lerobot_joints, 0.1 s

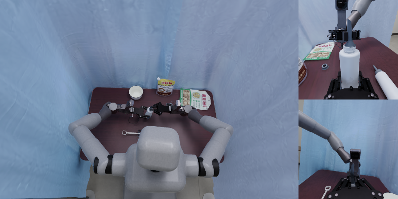R joints 63 37 -104 -69 90 -51 63, 397 14 218, -10 96 26, 99 7 12, 8. L joints -64 41 106 -69 -70 -37 -55, 407 30 117, -9 -99 -14, -99 10 -7, 43. Camera -124 41 1285, 48 -1 -88, 2 -100 2
{"right_j1.pos": 63.1, "right_j2.pos": 36.9, "right_j3.pos": -104.5, "right_j4.pos": -69.0, "right_j5.pos": 89.5, "right_j6.pos": -51.3, "right_j7.pos": 62.7, "right_grip.pos": 11, "left_j1.pos": -64.4, "left_j2.pos": 41.4, "left_j3.pos": 105.9, "left_j4.pos": -68.9, "left_j5.pos": -69.5, "left_j6.pos": -37.2, "left_j7.pos": -55.0, "left_grip.pos": 62}

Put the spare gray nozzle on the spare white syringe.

{"right_j1.pos": 62.1, "right_j2.pos": 37.1, "right_j3.pos": -103.1, "right_j4.pos": -68.9, "right_j5.pos": 88.9, "right_j6.pos": -50.8, "right_j7.pos": 62.8, "right_grip.pos": 0, "left_j1.pos": -64.4, "left_j2.pos": 41.4, "left_j3.pos": 105.9, "left_j4.pos": -68.9, "left_j5.pos": -69.5, "left_j6.pos": -37.2, "left_j7.pos": -55.0, "left_grip.pos": 0}
